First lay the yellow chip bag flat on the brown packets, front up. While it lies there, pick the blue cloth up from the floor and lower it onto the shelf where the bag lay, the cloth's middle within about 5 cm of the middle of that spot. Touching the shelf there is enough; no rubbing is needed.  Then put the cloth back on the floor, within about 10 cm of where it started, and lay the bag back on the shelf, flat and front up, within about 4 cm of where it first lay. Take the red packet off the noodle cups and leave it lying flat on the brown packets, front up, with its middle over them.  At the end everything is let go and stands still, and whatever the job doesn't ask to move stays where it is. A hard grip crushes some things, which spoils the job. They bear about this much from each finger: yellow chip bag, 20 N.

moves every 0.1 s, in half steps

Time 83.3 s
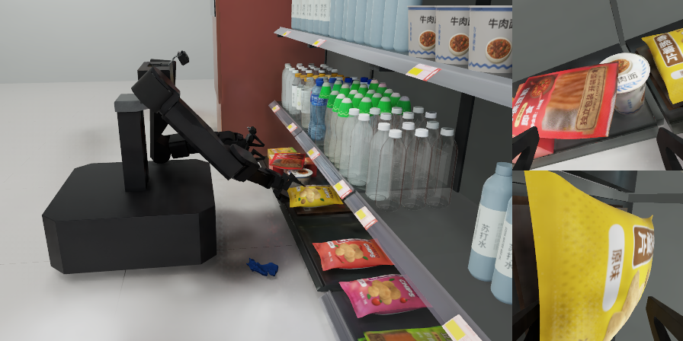C521 R547700713584550519549414512080e481632644 L509666758592538512499532405099e388659763

R515510496
R509508495
R507508495
R506508497
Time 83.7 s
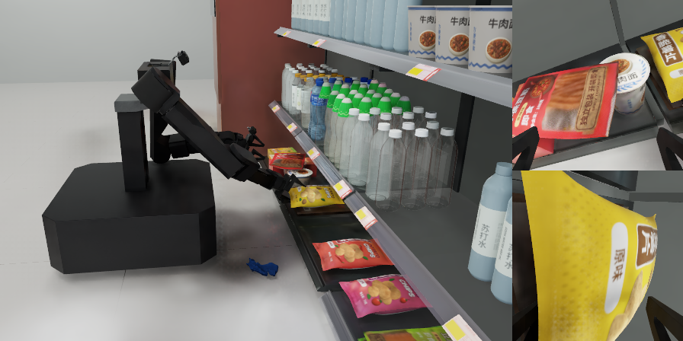C521 R549701713584550519549413512080e480632646 L509666758592538512499532405099e388659763

R502510498500500500495
R500508498500500500495
R497508496498502500494
R495510495
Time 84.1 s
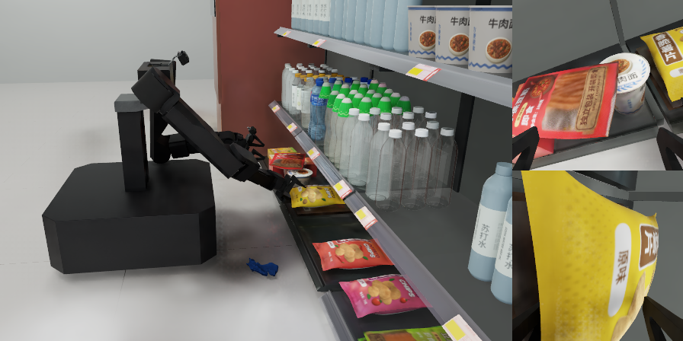C521 R549701713585550519548413511073e480632647 L509666758592538512499532405099e388659763

R494510499500500502494
R492510499500500502494
R492510497
R492510497
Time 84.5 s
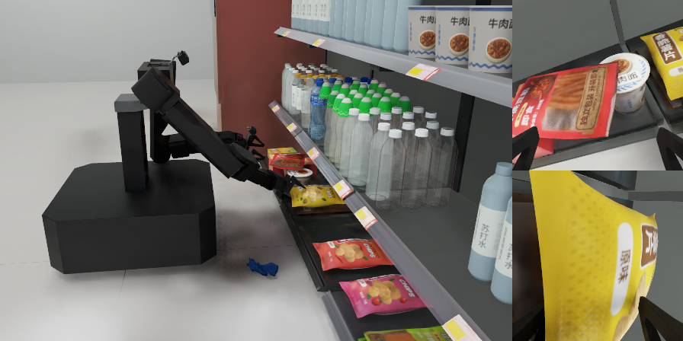C521 R549701713585549519548413511067e480632647 L509666758592538512499532405099e388659763

R494508497
R494508497
R494508497498500502495
R494508499500500502495
R494508499500500500494
R494506497500500500494
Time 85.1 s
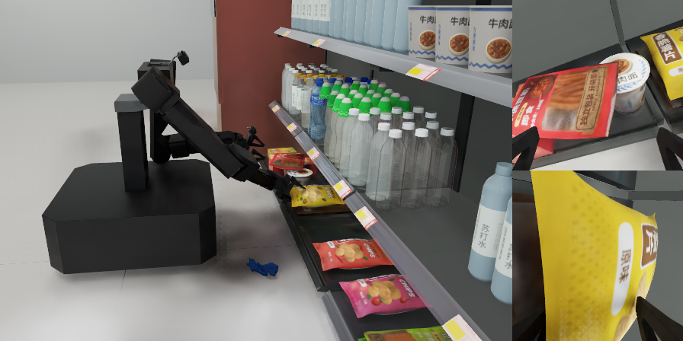C521 R549701713585549519548413511062e480632647 L509666758592538512499532405099e388659763

R494508499498498502494
R496506497498498502494
R496504497498500500495
R498504498500500500495
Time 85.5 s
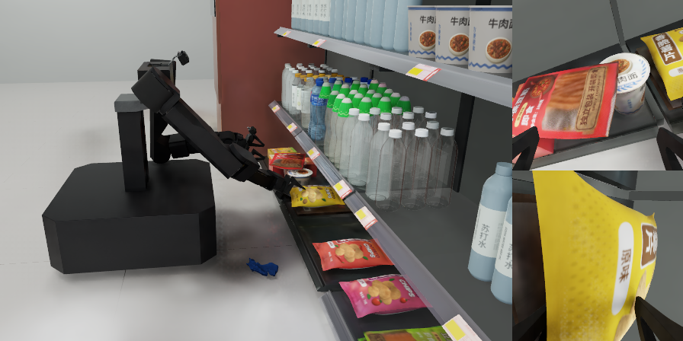C521 R549702713585550518548413511061e480632647 L509666758592538512499532405099e388659763

R498504500500500500507
R498504498
R498504498
R498504498
R498504498
R498504498
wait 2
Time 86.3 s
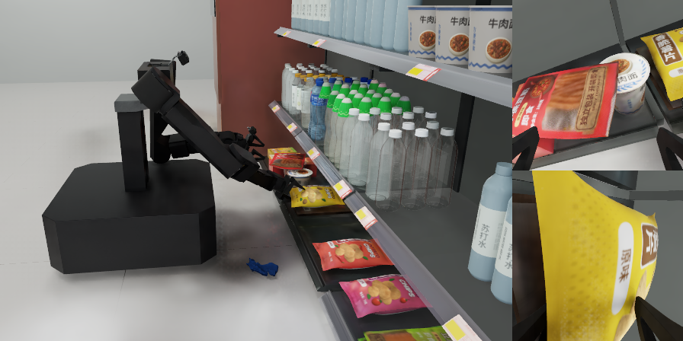C521 R549702713585550518548413511061e480632647 L509666758592538512499532405099e388659763

hold
hold
hold
R502498502500500500514
R501498506
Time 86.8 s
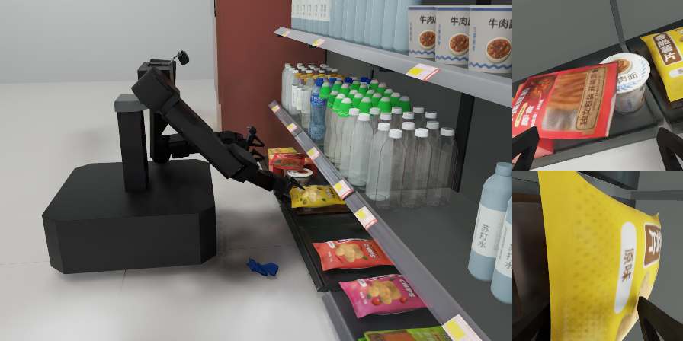C521 R548703713585550518549413511070e480633647 L509666758592538512499532405099e388659763

R503492506
R509484509500498498494
R511480509
R511478509502498498504
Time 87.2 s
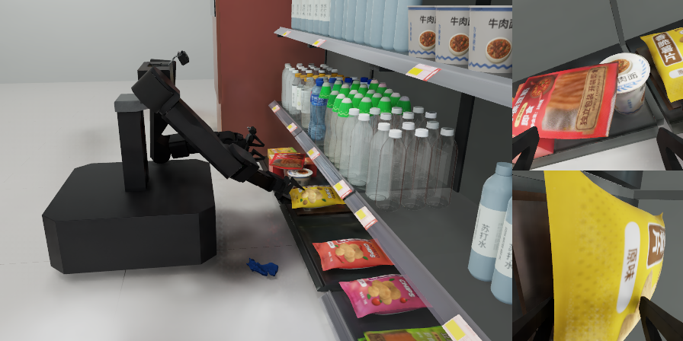C521 R548703712584551518550414512070e480633648 L509666758592538512499532405099e388659763

R511478509502498498511
R513476510503498496508
R519480511
R523482511
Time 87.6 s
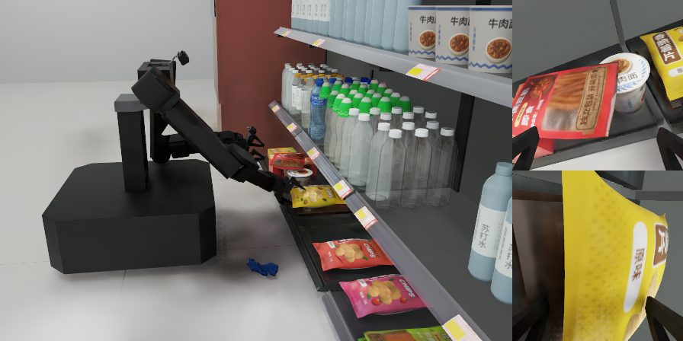C521 R548704713584551518550414512079e480633648 L509666758592538512499532405099e388659763

R523484509
R521484507
R522486505
R518488502
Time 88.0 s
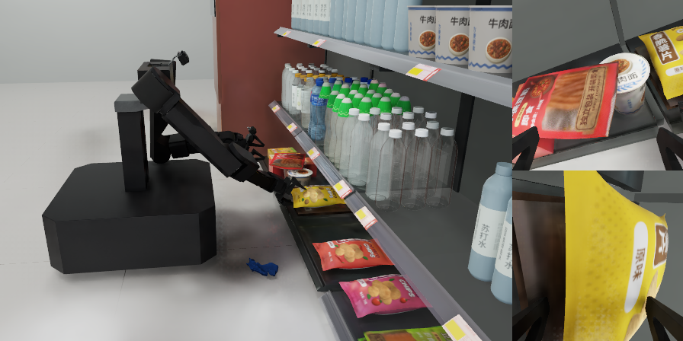C521 R550704713584551519549414512079e479632650 L509666758592538512499532405099e388659763

R514488500
R512490500500500498495
R510492499500500498495
R510492499500502498494
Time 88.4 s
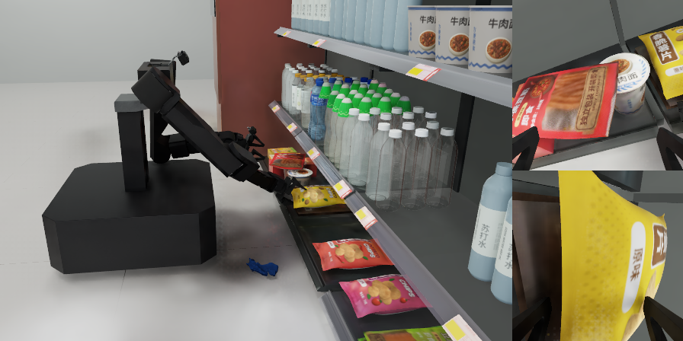C521 R550704714585550519549413512075e479632651 L509666758592538512499532405099e388659763

R510492499500502498494
R508492499500500500494
R508494499500500500495
R506494499
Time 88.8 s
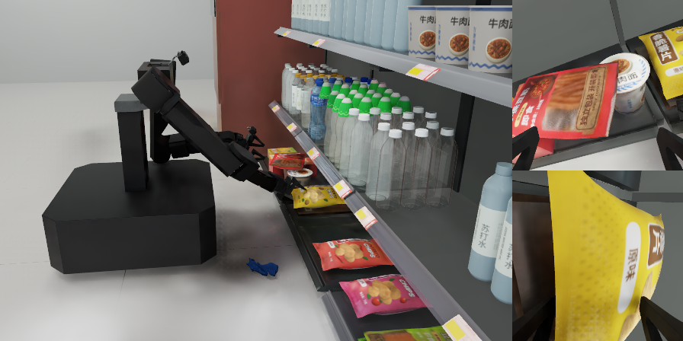C521 R550704714585550518548413511069e479632651 L509666758592538512499532405099e388659763

R506496499
R506496497
R506496497
R506496497500500500495
R506496497500500500495
R504496497500500500494
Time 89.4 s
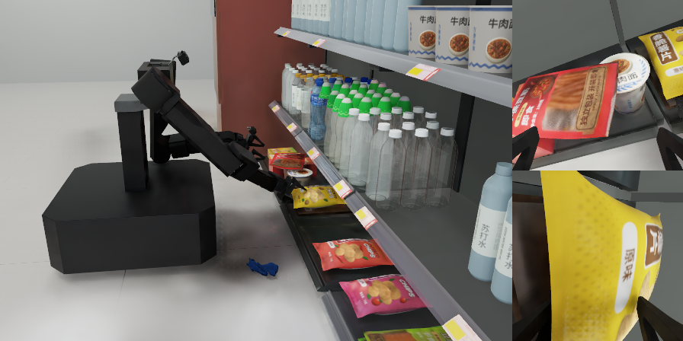C521 R551704714585550518548413511064e479632651 L509666758592538512499532405099e388659763

R504498497500500500494
R504498499500500500495
R502500498500500500494
R503500496500500502494
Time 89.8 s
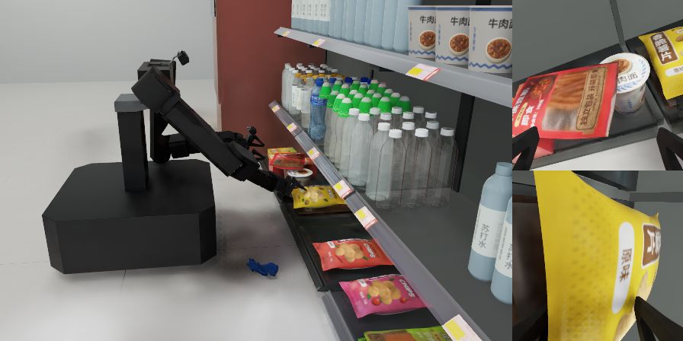C521 R551703714585549519548413511060e480632651 L509666758592538512499532405099e388659763

R503500496500500502494
R503500496500500502507
hold
hold
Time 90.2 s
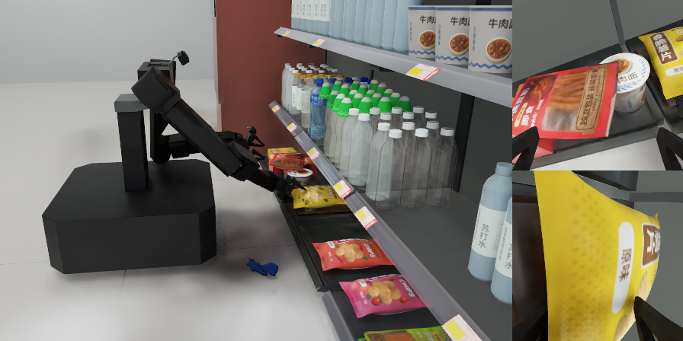C521 R551703714585549519548413511060e480632651 L509666758592538512499532405099e388659763

hold
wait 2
R502498498500500502514
R502498498
R506492499500500500506
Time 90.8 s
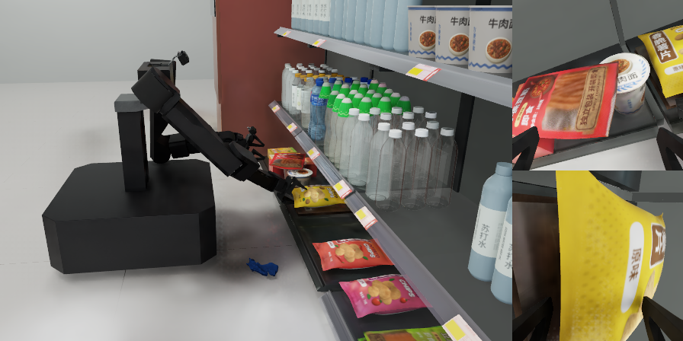C521 R551704714585550518549414512073e480632651 L509666758592538512499532405099e388659763

R508488501
R503484504502500498507
R501480506502498498507
R487476504502498498509
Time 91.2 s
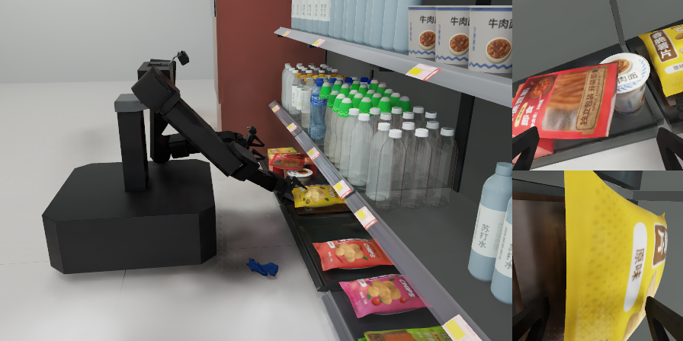C521 R550703713585551517549414512079e480632650 L509666758592538512499532405099e388659763

R473470505502498498506
R455464506504496499506
R442456513506494499500
R429442519506494497505
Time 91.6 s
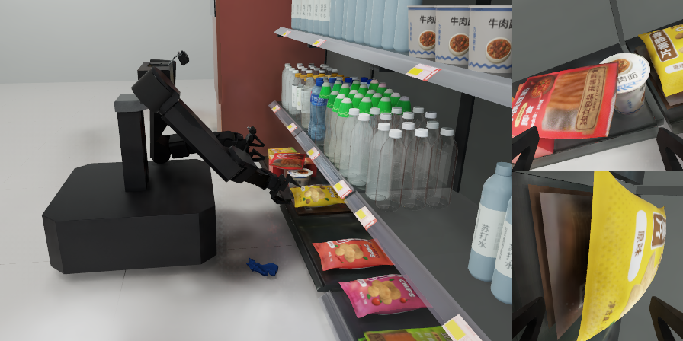C521 R541700711584552514551415512086e479634641 L509666758592538512499532405099e388659763

R423432520506494497500
R428434523508492497500
R439438520509492495500
R468456514505494495500
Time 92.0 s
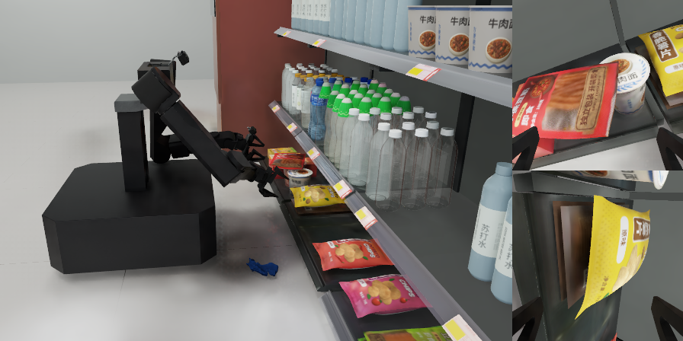C521 R528693713584552515550414511089e478635634 L509666758592538512499532405099e388659763

R489472511504494497500
R503480504
R506480503
R506480503
R506480503
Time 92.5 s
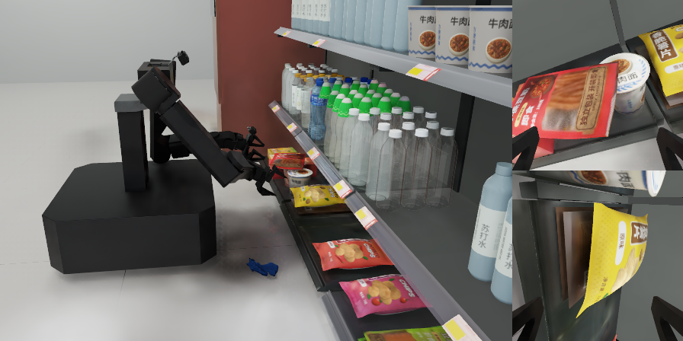C521 R527692713584552517550414511089e478635633 L509666758592538512499532405099e388659763

R506482503
R506486501
R508490501
R506492501
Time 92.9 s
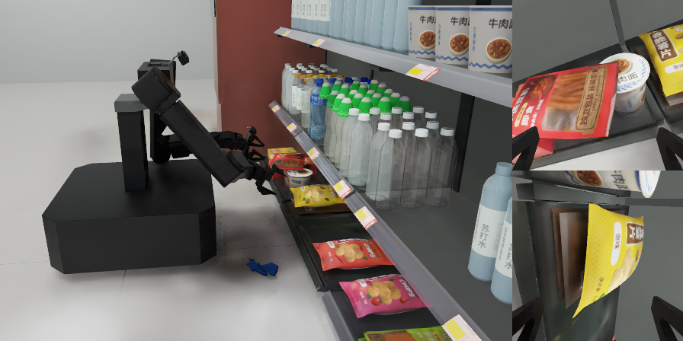C521 R527690714584551518550414511089e479635633 L509666758592538512499532405099e388659763

R504496501
hold
hold
R514502500
R528506502
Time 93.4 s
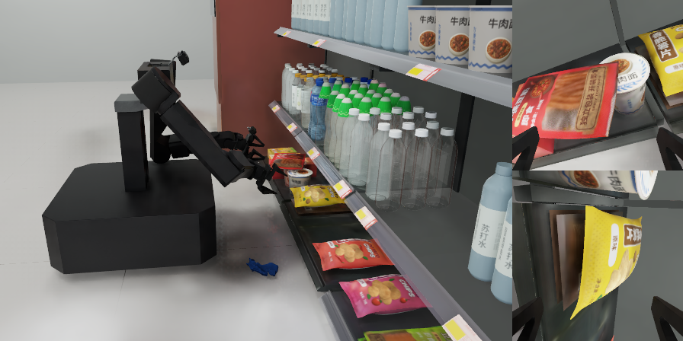C521 R528690714584550519549413511089e479634633 L509666758592538512499532405099e388659763

R551512499
R567520497
R570520501498506502500
R563518508
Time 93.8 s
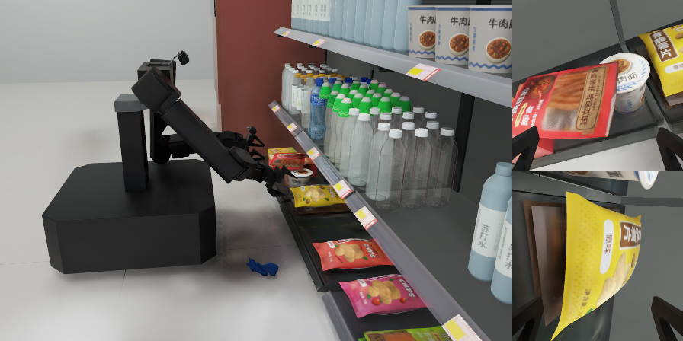C521 R540692714585549520548413513089e481632637 L509666758592538512499532405099e388659763

R552520507500504502495
R546526500500506502495
R538526499500506502495
R530524500500506502500
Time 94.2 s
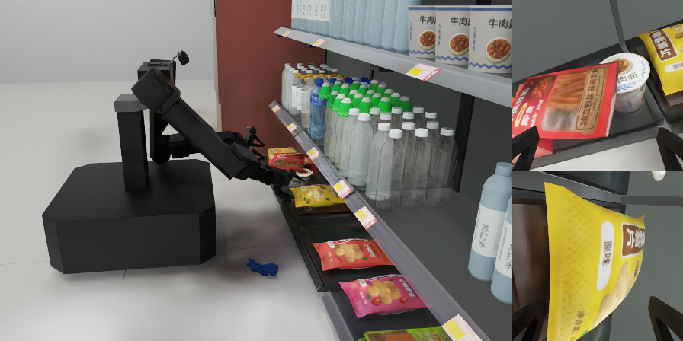C521 R547696714585549520547413513083e482631643 L509666758592538512499532405099e388659763

R520516501
R516514502
R515512506
R515512506
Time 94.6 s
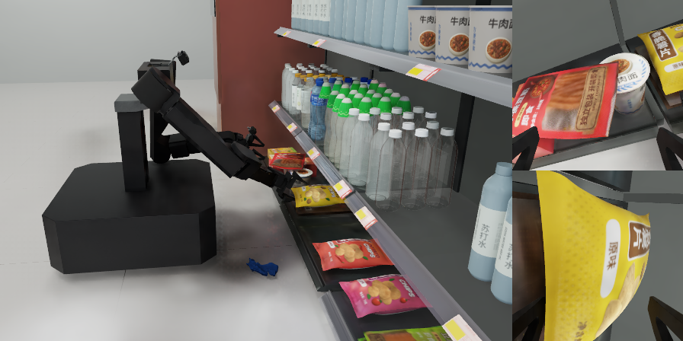C521 R551698714585549519547413513083e482630646 L509666758592538512499532405099e388659763

R513510506
R514510504
R514510504
R511508506
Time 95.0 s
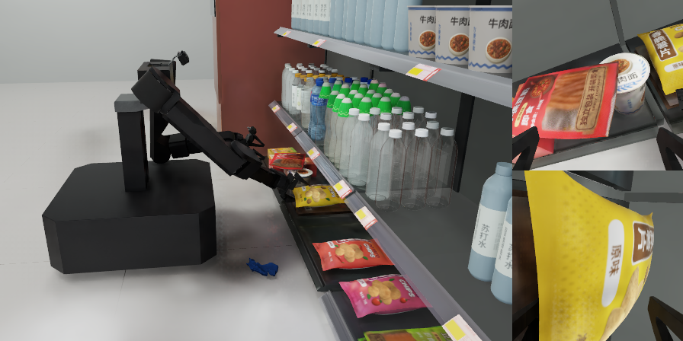C521 R553700714585549519547413513083e482630649 L509666758592538512499532405099e388659763

R505504507
R501502506
R499502506
R499502508
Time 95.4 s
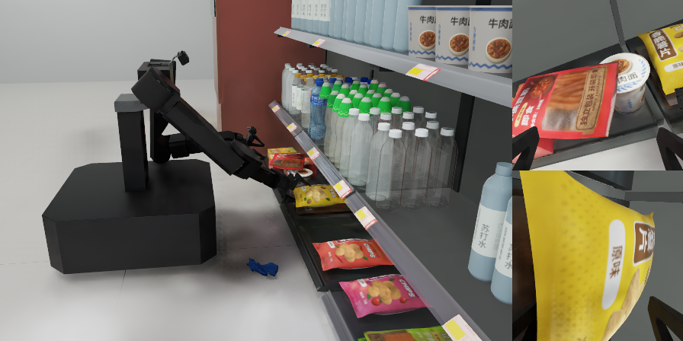C521 R553700713585549518548413513083e481630650 L509666758592538512499532405099e388659763

R499502508
R499502506
R499500504
hold
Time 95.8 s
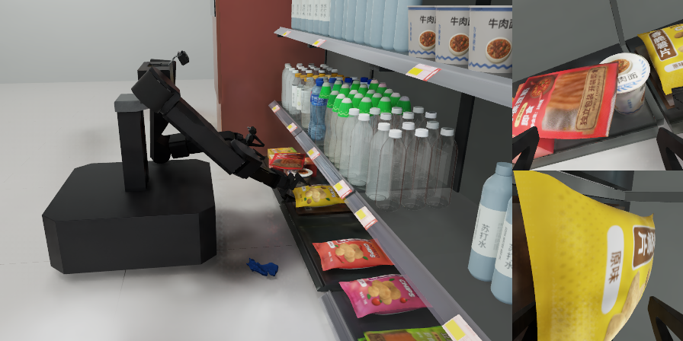C521 R553700714585550518548413511083e481630652 L509666758592538512499532405099e388659763

hold
R504506501
R508510501
R510510499
R512508498
